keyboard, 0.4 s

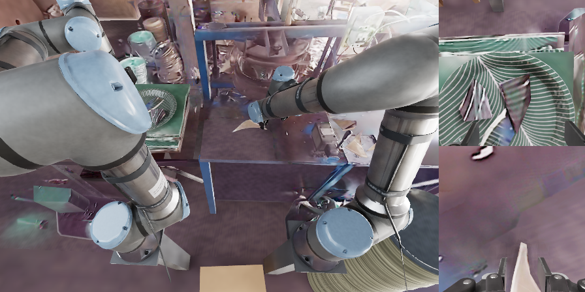R 207 757 674, -8 99 6, -57 0 -82, 35. L -400 497 629, 1 100 0, -100 1 6, 87. Camera 760, -2 81 58, 100 3 0

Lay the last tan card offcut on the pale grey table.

R> f5
